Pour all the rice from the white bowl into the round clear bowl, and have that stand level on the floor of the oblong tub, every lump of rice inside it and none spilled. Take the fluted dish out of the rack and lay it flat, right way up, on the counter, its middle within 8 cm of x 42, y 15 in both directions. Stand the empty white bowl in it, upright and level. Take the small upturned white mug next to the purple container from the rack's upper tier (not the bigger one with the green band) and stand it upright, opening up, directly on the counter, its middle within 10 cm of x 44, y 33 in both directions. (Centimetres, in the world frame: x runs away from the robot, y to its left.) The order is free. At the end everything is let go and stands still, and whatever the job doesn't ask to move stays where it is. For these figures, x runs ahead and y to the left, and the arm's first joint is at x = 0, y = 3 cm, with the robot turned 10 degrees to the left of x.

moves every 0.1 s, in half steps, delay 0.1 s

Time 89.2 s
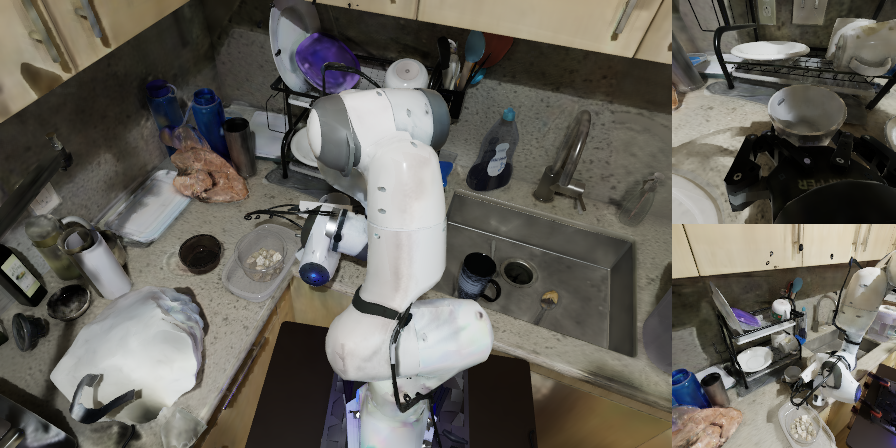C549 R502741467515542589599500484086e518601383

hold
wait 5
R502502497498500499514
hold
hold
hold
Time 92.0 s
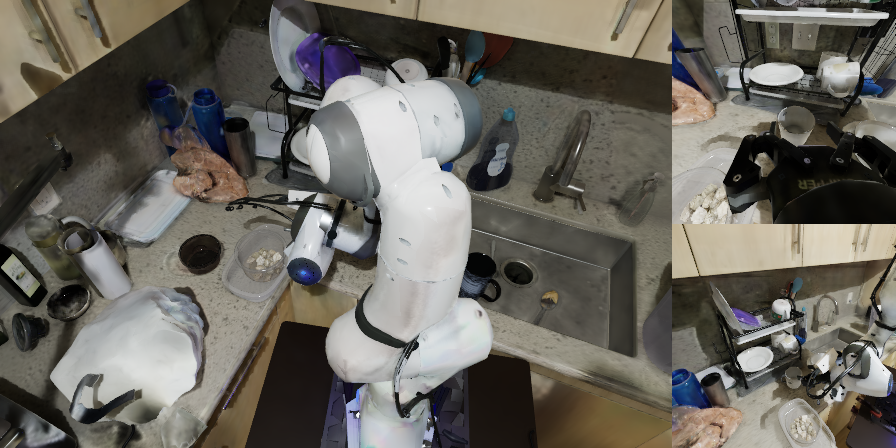C549 R498713449514543589599500485088e520581353

R508486479
R507496485
R504500490
R503500492
R500498493
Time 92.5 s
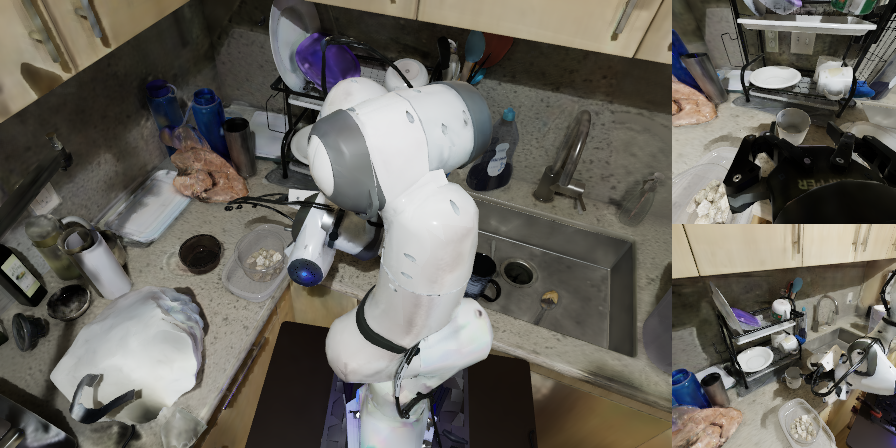C549 R499712447514543589599500484088e520579347

R499498494
R498496496
hold
hold
hold
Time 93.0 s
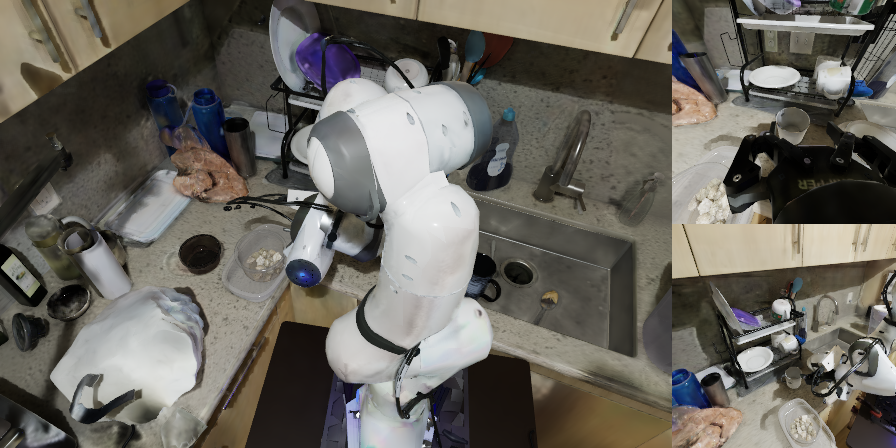C549 R499711446515543589599499484088e520579347

hold
hold
hold
hold
hold
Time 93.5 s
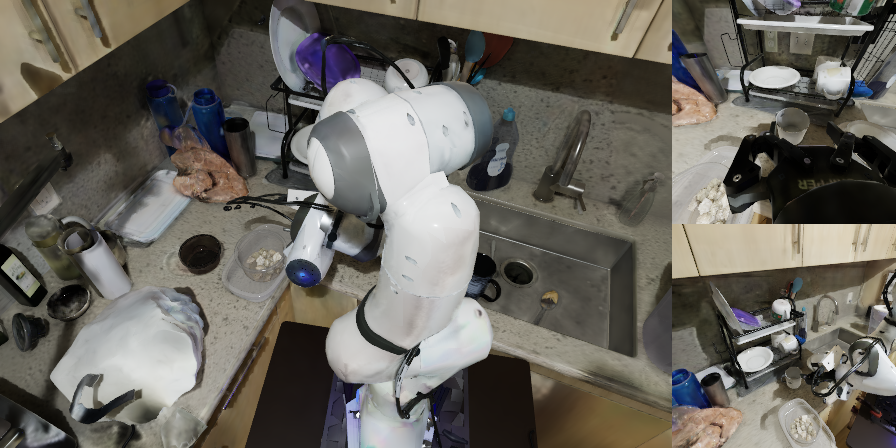C549 R499711446515543589599499484088e520579347

hold
hold
hold
hold
hold
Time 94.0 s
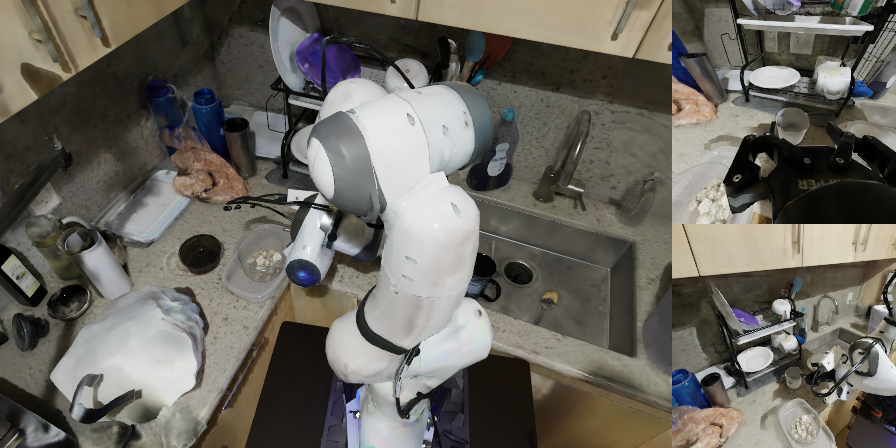C549 R499711446515543589599499484088e520579347

hold
hold
hold
hold
hold
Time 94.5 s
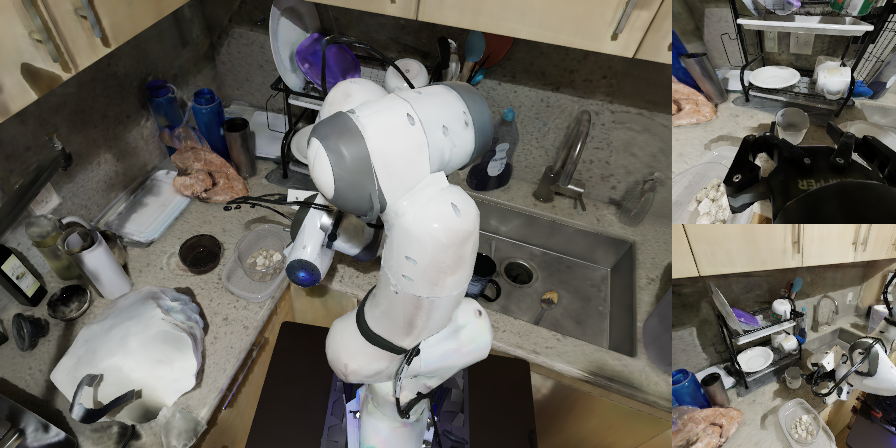C549 R499711446515543589599499484088e520579347

done
